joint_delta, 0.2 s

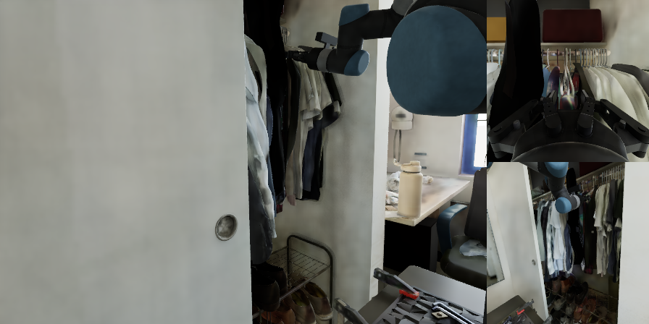R joints -226 -74 99 -53 48 -161, 692 -278 708, 94 0 33, 0 -100 -1, 53. Camera 30 474 405, 80 -59 -12, -60 -80 -3

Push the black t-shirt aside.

R500496503499501500501
